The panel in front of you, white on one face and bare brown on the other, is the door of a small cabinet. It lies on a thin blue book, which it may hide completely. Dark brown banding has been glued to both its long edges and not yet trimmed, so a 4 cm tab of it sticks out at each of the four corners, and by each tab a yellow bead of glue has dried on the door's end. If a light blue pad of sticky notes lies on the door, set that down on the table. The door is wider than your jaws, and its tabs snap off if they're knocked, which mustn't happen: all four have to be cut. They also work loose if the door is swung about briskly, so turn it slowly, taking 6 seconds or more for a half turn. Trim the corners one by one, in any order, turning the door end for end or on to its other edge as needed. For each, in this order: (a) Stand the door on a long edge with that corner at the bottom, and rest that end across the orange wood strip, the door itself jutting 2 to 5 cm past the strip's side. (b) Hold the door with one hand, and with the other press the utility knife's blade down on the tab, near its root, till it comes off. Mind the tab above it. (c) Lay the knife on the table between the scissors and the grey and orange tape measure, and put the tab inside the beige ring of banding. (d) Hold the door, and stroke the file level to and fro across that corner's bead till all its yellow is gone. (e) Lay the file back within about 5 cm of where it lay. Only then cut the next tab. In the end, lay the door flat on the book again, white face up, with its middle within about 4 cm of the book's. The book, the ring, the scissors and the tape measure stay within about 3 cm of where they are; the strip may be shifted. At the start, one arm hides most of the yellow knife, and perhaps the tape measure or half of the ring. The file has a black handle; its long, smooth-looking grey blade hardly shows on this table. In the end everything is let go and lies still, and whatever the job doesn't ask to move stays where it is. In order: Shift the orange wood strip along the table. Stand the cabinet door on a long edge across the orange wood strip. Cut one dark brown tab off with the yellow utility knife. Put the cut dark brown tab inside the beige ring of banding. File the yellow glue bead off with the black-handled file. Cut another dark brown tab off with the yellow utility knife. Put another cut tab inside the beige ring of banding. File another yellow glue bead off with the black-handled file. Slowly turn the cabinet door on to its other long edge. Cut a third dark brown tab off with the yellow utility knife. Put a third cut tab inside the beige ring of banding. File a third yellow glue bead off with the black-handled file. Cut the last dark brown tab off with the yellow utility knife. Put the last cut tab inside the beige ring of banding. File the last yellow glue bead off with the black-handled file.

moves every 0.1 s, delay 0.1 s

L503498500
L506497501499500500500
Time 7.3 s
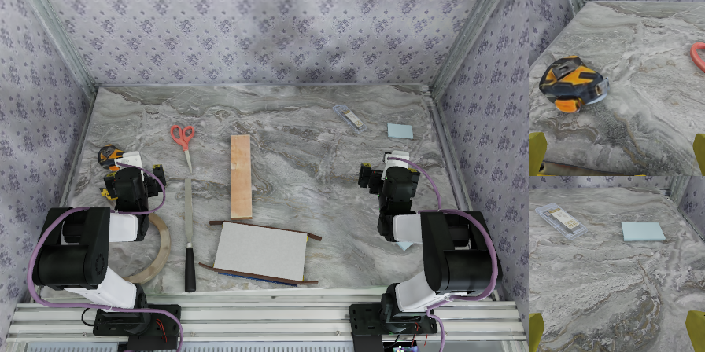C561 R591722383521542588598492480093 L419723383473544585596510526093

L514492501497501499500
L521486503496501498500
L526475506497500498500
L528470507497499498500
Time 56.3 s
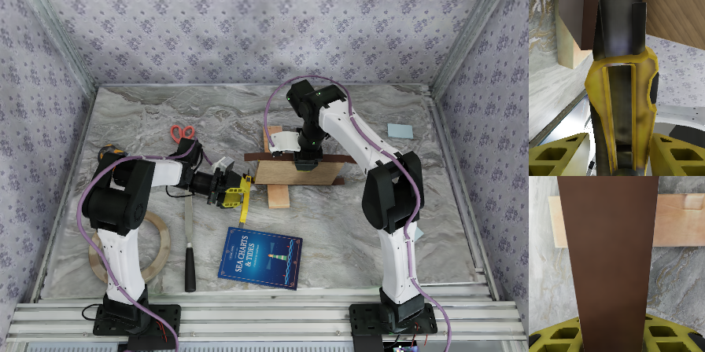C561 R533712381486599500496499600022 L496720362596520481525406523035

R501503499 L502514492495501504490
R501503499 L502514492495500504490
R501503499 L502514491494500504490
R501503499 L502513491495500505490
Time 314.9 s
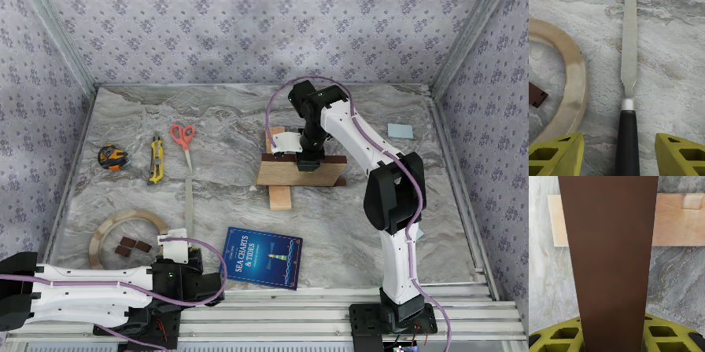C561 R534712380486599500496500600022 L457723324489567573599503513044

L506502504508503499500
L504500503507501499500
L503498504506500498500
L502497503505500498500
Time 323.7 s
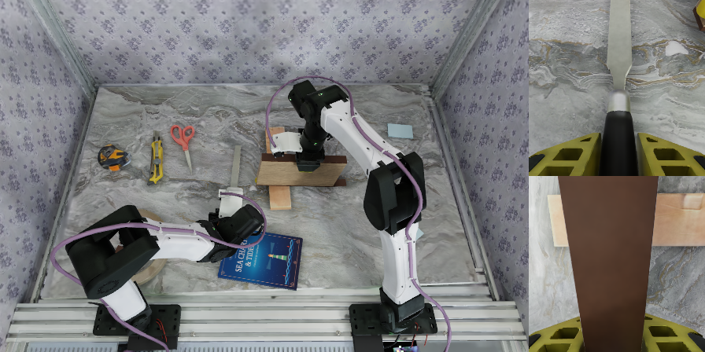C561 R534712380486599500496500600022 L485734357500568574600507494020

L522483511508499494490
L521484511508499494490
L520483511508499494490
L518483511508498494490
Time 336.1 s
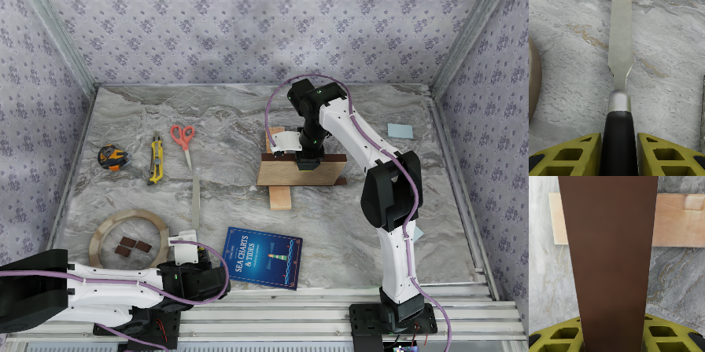C561 R534711380487599498494501600022 L463734329499565576599491510020

R499485496 L485507501505498508490
R499484497 L483507500504498510490
R498483497501502501490 L482507500504499511490
R498482497 L482506500504499511490
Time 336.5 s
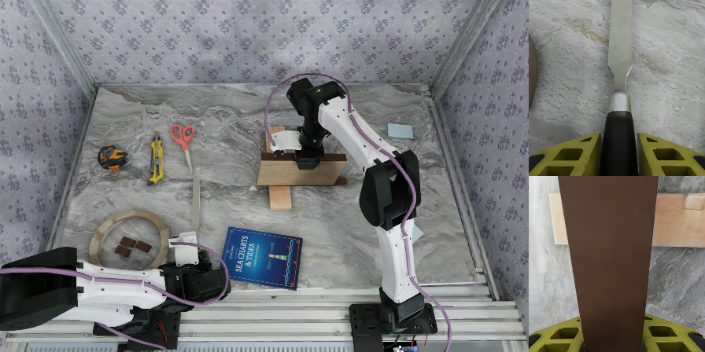C561 R534711381488599497494502600022 L463736329498565576599492510020

R498482498 L481505500504499511490
R498481499502502501490 L481504500503499511490
R497481499502502501490 L481504499503499511490
R498481498502502501490 L481503499503499511490
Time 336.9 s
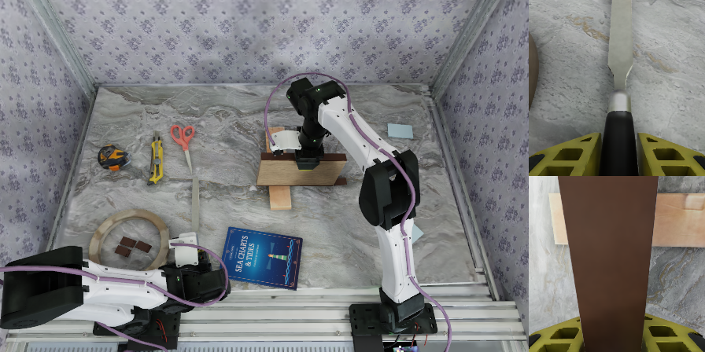C561 R534711381488599497494503600022 L462737329498565576599492510020

R498481498503501501490 L481503499503499511490
R498481498503501501490 L482503499503499511490
R498481498503501502490 L482503499503499511490
R498482499502501502490 L482502499503499511490
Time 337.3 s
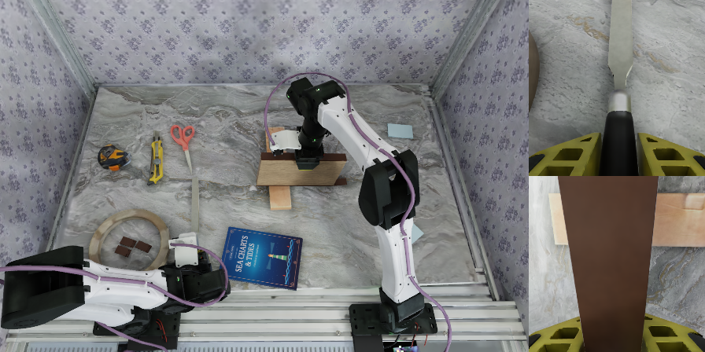C561 R534711381488599497495503600022 L462737329497565576599493510020

R498482499502501502490 L484501499502499509490
R497483499503500503490 L488499499502499507490
R497488499502500503490 L491499500501499505490
R498491499 L494500500501500504490
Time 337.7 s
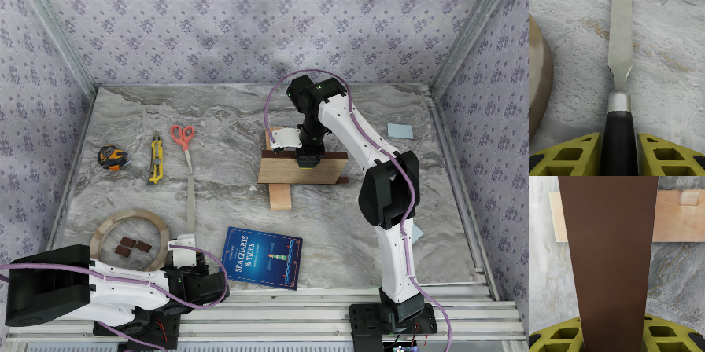C561 R535709381489599497496502600022 L459738329492563578599499510020

R498491499 L496500500
R497491499 L498500500
R497491500502500502490
R497492500502500502490
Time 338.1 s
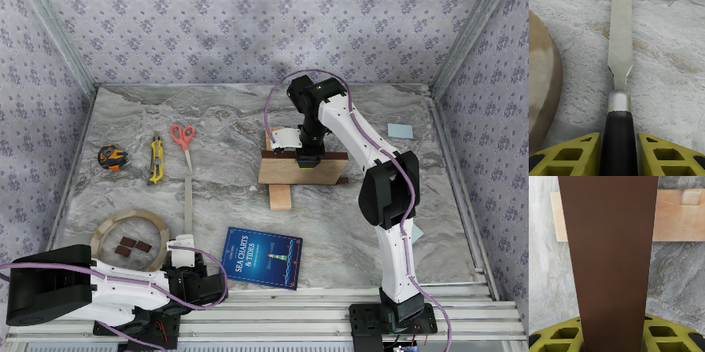C561 R535709381489599497496503600022 L458738329491562578599501511020

R498492500
R498493500
R498496500
R498499500
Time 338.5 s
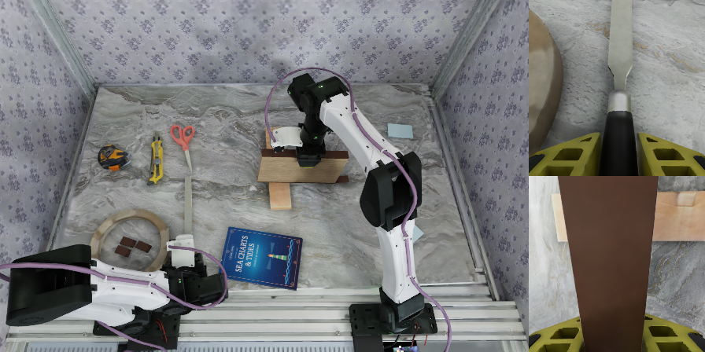C561 R534707381488599499496501600022 L458738329491562578599501511020

R498501500
R498502500
R499502501
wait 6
L501500500500500499523
R499502500 L501500500500500499523
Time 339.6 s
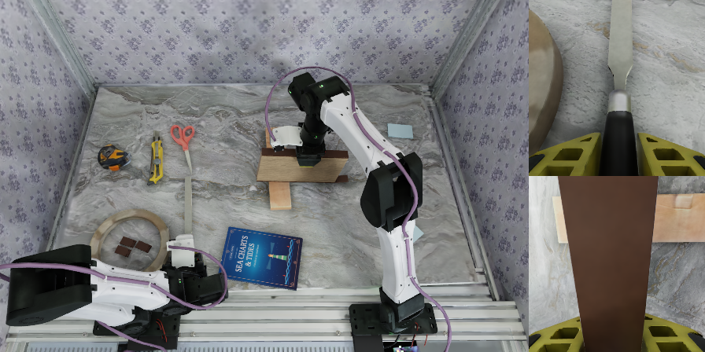C561 R534707381487599499496500600022 L458738329491562578599502511023

L501500500500500499520
hold
hold
hold
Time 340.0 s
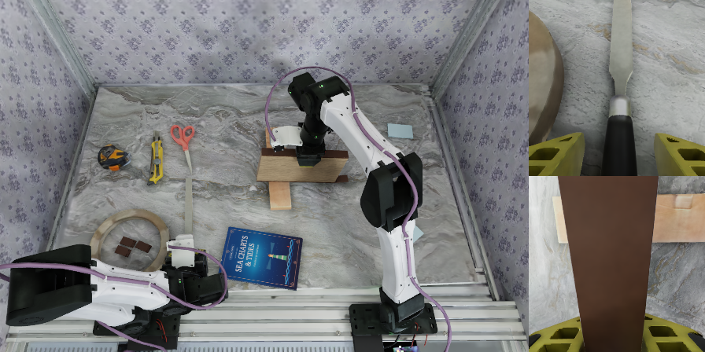C561 R534707381487599499496500600022 L458738329491561578599502511043

L501500499
R500502501500502500490 L500498499
R500502501499505500490 L499495499
R500502501499507500490 L497492499
R500502501498511500490 L495490499
R500502501498514500490 L493488498498500504500
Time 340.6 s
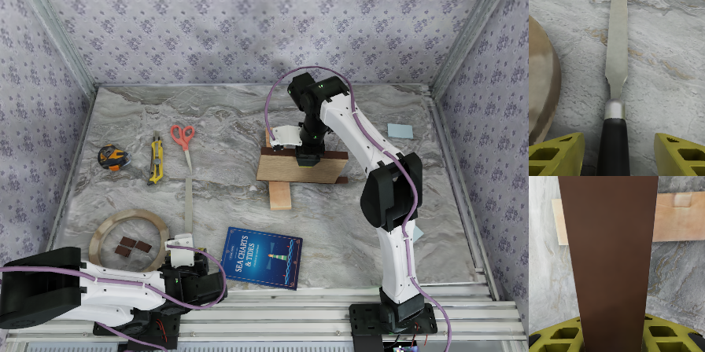C561 R534707381487599499500501600022 L458736329493561579599497511043

R500502501498516500490 L494482499498500505500
R501502501498518500490 L497475499498500504500
R501502500497519500490 L499467501497500504500
R501502500497520500490 L498463502497500505500
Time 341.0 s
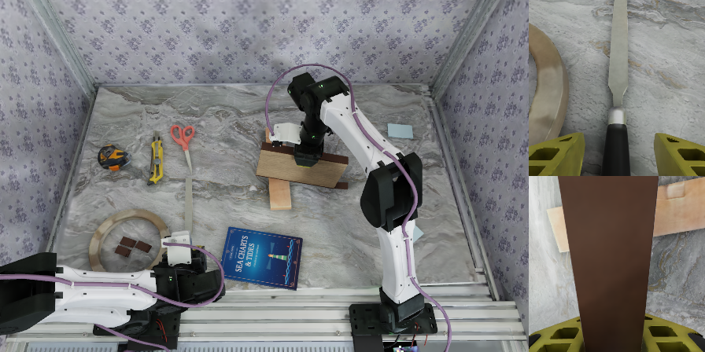C561 R534707380487599499515503599022 L458730329494561579599496511043

R501502500497520500490 L493469506495500506500
R501502501498521500490 L488478511493500507500
R501502501498521500490 L485490516489501506500
R501502501498521500490 L489497519487504505500
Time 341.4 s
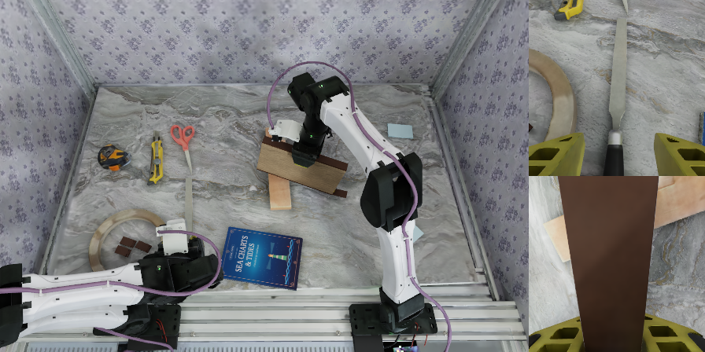C561 R534707380487599499534505594022 L457720333491561579599496514043

R501502501498521500490 L494500522486506502500
R501502500498521500490 L502499526486508498500
R501502500498520499490 L506496531487510495500
R501502500497520499490 L509494537488511493500
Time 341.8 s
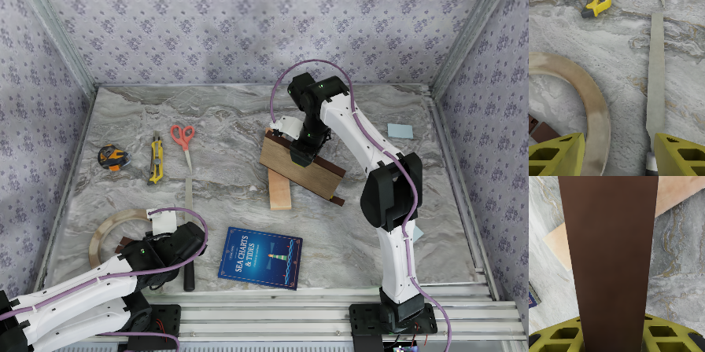C561 R533706380487599499553507584022 L447720340483571568598505520043

R501502500498520499490 L509495542488511492500
R501502501498520499490 L508496545487512492500
R501502501499515499490 L512494537492511491500
R502502501499514499490 L511492539493511491500
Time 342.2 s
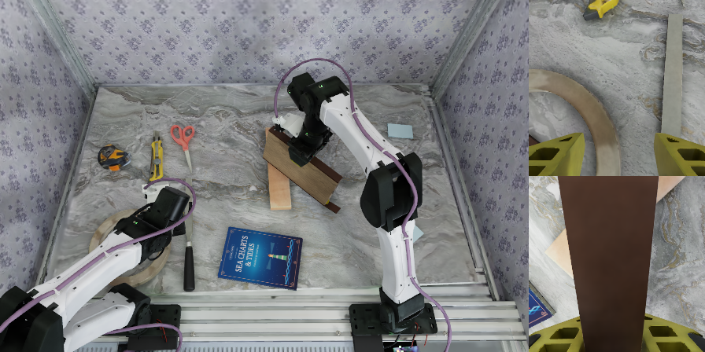C561 R533706380488599500566509574022 L443722349483581556598507520043

R502502501499514499490 L508491543492510491500
R502502501499513499490 L504492543492507491500
R502502501499514499490 L501494543491507491500
R502502501499515499490 L500497540490507491500
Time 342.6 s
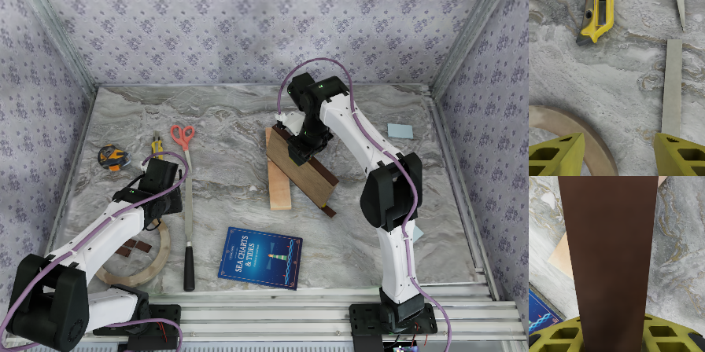C561 R533706380488599500576510564022 L441720362487587549599505516043

R502502501499513499490 L500499535490507492500
R502502501499514499490 L498499534489506492500
R502502501499516499490 L496500534487506492500
R502502501499513499490 L498500527489505493500
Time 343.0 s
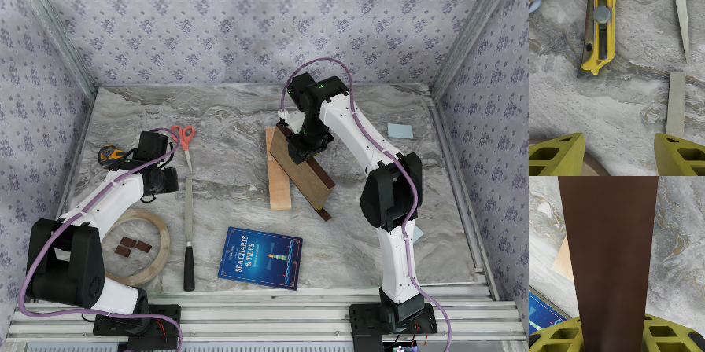C561 R532706379488599500583510554022 L438719373489591541599505515043

R502502501499514499490 L497502527489505493500
R502502501499516499490 L497504525487505492500
R502502501498518499490 L494504532486503492500
R502502501498519499490 L492504532486503492500
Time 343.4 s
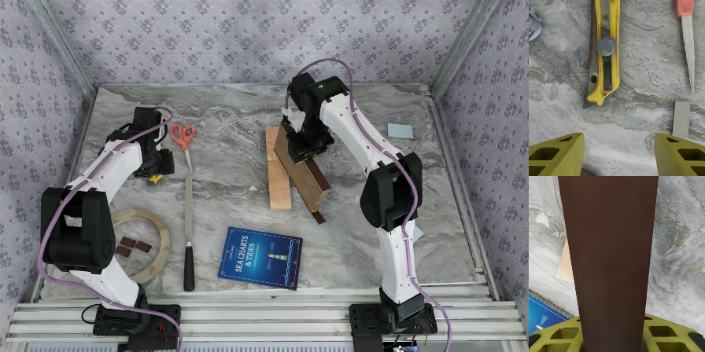C561 R532706379488599500590511542022 L434718384491594532599505513043

R502502501498520499490 L493505526485503492500
R502502501498520499490 L494505522485503492500
R502502501498521499490 L495507519485503492500
R502502501498521499490 L495508515485502492500
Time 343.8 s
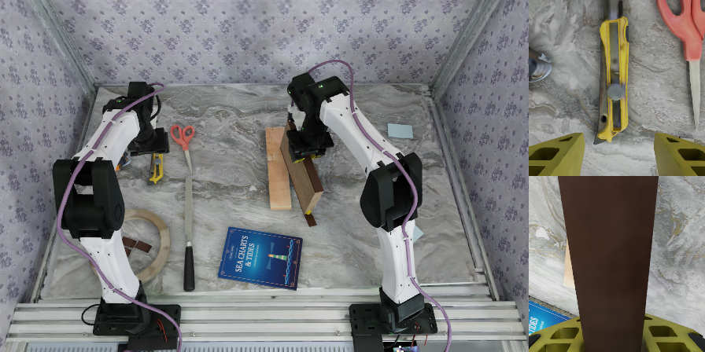C561 R532706380488599500596512524022 L430717396492597523599505513043

R502502501498521499490 L496509512486502491500
R502502501498520499490 L497510509486501491500
R502502501499515499490 L500511502488501492500
R502502501499513499490 L502515498489501492500
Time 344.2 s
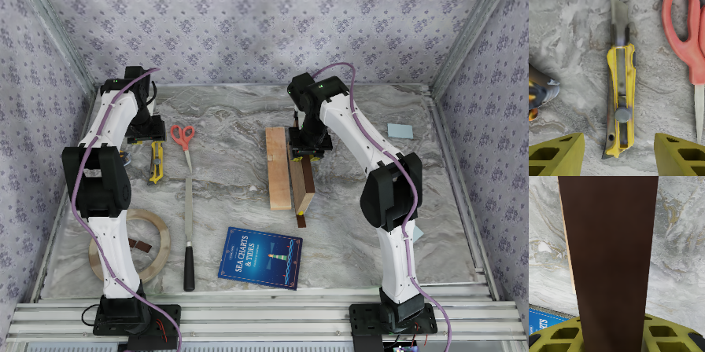C561 R532706380488599500599512505022 L427717404493599516599505512043

R502502501499512499490 L503518495489501492500
R502502501500511499490 L503519499490501492500
R502502501500510498490 L502519500491501492500
R502502501500510498490 L503518497492500492500
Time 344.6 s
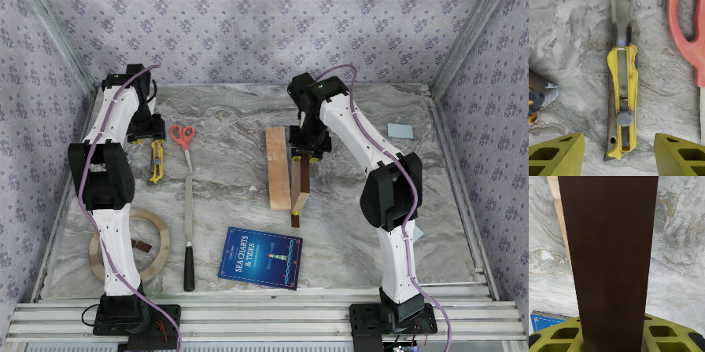C561 R531706380488599500599512494022 L427720405494599509599505511043

R503502501499510498490 L503518496493500492500
R503502502500511498490 L504517496493500493500
R503502502500510498490 L504517498494500493500
R503502502499513498490 L504515498495500493500
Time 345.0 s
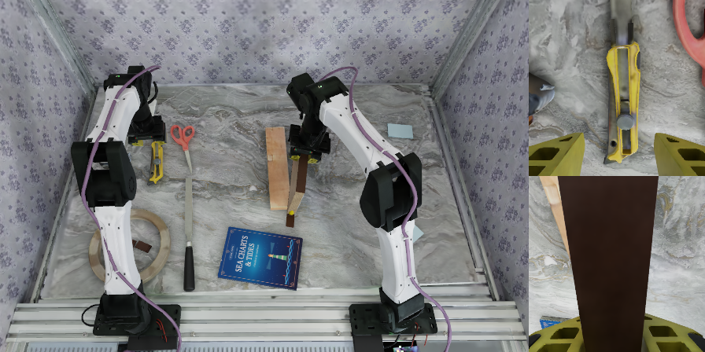C561 R531706380489599499598511485022 L426722405494600505599506511043

R503502502499515498490 L504512497495500493500
R503502502499518498490 L504510497496500493500
R503502502499519498490 L504510497496500493500
R503502502498520498490 L504510497496500493500
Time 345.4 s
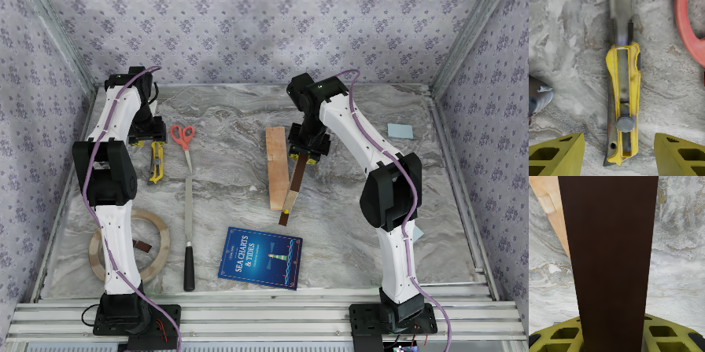C561 R531706380489599499595511471022 L426723405494600505599506511043

R503502502498520498490 L504510497496500493500
R503502502498520498490 L503509498496500493500
R503502502498520498490 L503506498497500495500
R503502502498521498490 L503502499499500497500
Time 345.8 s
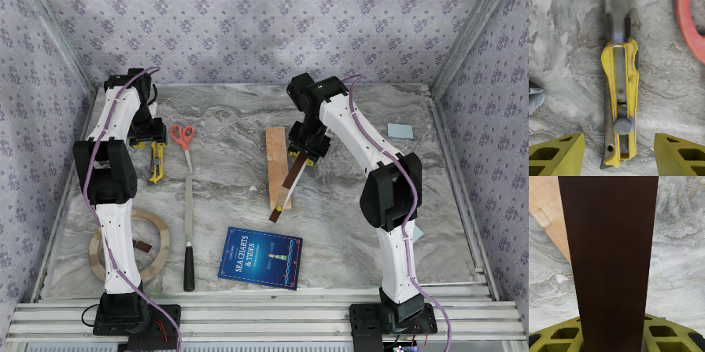C561 R531706380489599499588510453022 L427725405498600501599502511043

R503502502498521498490 L503499499
R504502502498521498490 L502499500
R503502502498521498490
R503502502498521498490
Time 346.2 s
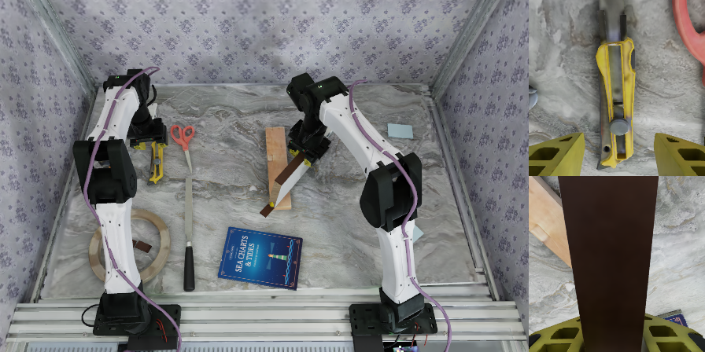C561 R530706380489599499576508435022 L427726404501600501599499511043

R503502502498520498490
R504502502498520498490
R504502502498520498490
R504502502498521498490
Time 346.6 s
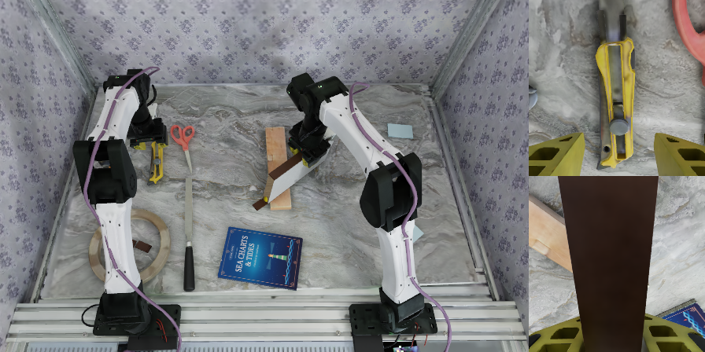C561 R530706381489599499562506422022 L427726404501600501599499511043

R503502502498521498490
R504502502498521497490
R504502502498521497490
R504502502498521497490
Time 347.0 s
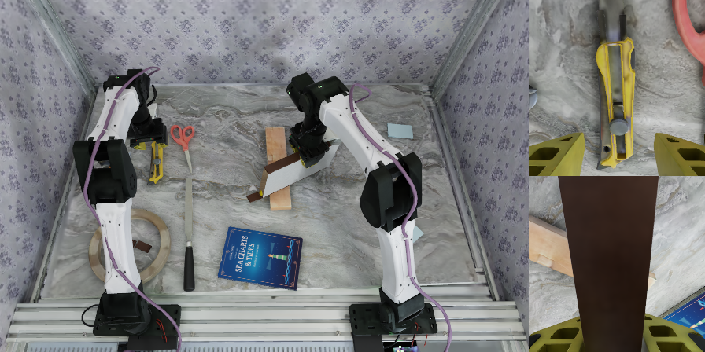C561 R530706381489599499548504412022 L427726404501600501599499511043

R504503501497521497490
R504503501497521497490 L499498500
R504504501497520497490 L499498501
R505505500496519497490 L499497501
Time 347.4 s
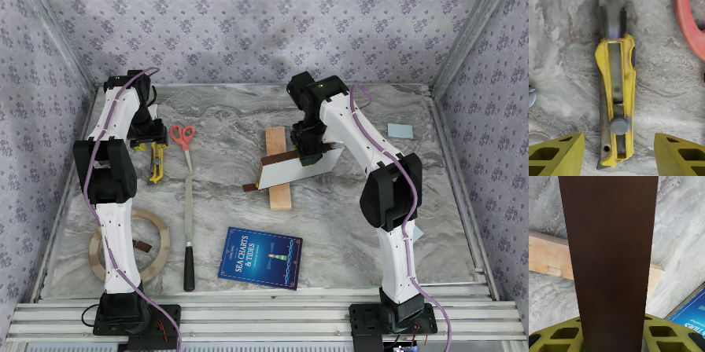C561 R530705382488599500529503404022 L427727404501600500599499511043

R505506499496519497490 L500496502
R505506499496517497490 L500496502
R505506499496515497490 L500496502
R505506499497511497490 L499497502
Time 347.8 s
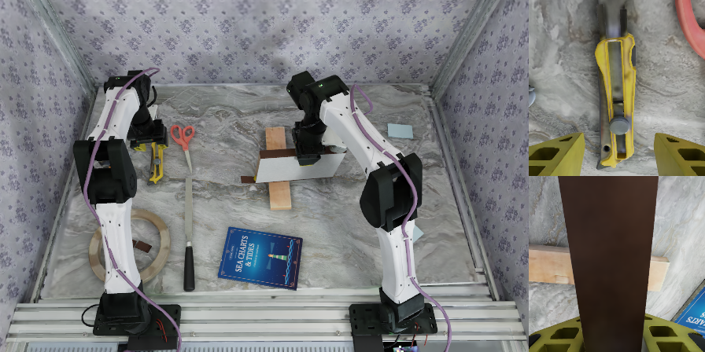C561 R530705382488599500513501401022 L427727404501600499599499511043

R505506499497508497490 L499497502
R505506499498505497490 L500497502
R505506499498503497490 L500497502
R505506499498502497490 L500497502
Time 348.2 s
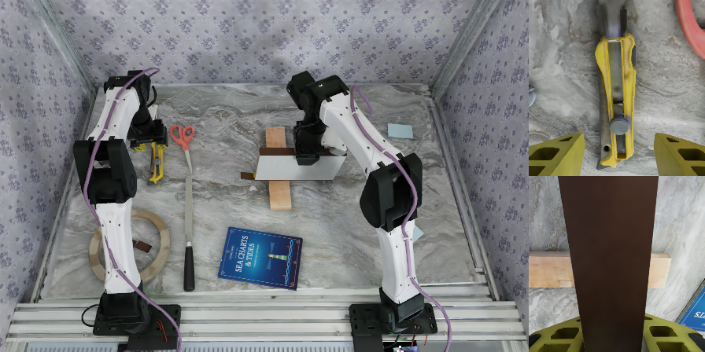C561 R530705382488599500505500400022 L427727404501600500599499511043

R505506499498501497490 L500497502
R505506499498501497490 L500497501
R505506499498501497490 L500497501
R505506499498501497490 L500497501
